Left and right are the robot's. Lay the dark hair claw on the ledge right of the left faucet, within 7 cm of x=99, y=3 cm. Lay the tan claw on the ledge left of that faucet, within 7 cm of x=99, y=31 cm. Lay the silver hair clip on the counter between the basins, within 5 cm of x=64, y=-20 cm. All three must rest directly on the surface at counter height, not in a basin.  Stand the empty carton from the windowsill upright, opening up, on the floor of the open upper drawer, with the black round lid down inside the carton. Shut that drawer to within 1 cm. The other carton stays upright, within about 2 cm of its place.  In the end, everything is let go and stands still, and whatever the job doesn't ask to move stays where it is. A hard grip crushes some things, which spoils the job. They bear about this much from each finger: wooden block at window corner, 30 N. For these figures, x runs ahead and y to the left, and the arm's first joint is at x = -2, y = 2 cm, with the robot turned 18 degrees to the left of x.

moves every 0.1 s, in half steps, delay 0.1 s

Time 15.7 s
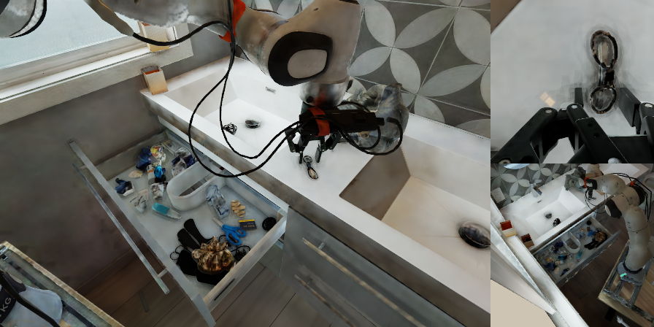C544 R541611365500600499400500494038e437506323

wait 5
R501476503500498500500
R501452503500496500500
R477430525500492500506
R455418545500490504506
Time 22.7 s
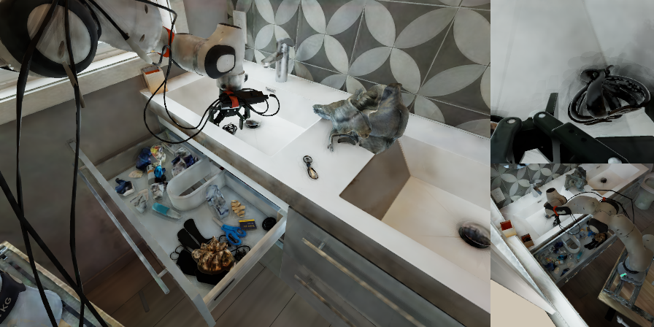C544 R484636433491599493408489461082e425527347

R498502504
R497498501
R497496501
R496494498
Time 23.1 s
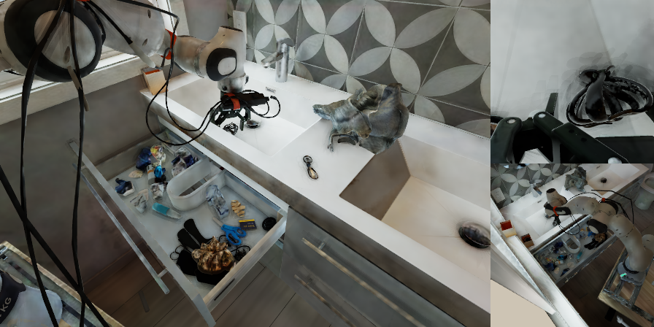C544 R485638433491599493409489461082e426529348

R496494498
R496494498
R498494499
R498494499
R499496497
R499496497
hold
R501496498500500500460
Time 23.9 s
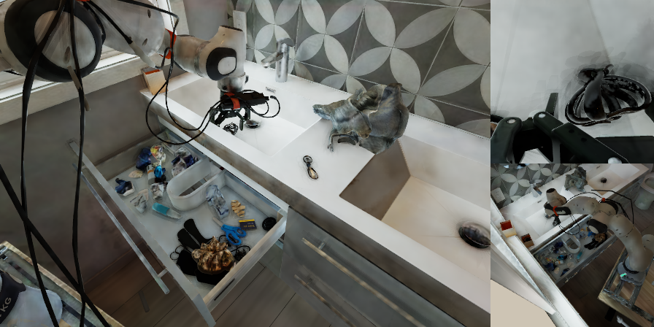C544 R484637433490599493409488461082e426529348

R501496498500500500460
R501496498500500500460
R502496501501500498460
R502496501501500498460
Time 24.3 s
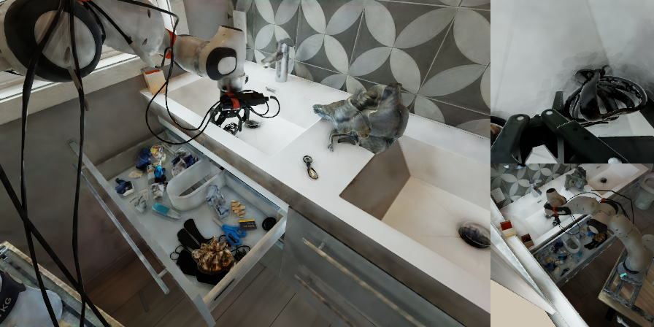C544 R484637433490599493409488461073e426529348

R502496501501500498460
hold
hold
hold
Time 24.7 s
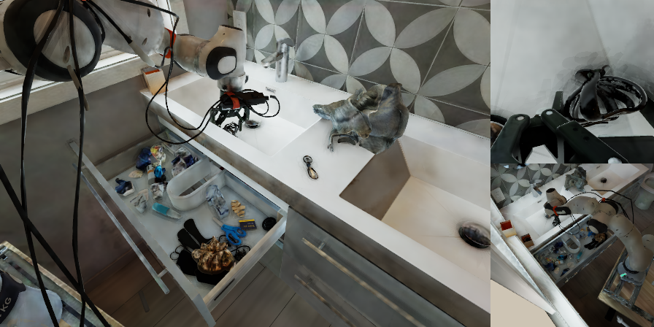C544 R484637433490599493409488461073e426528348

hold
R501480498
R501458498
R501438498
R498424495
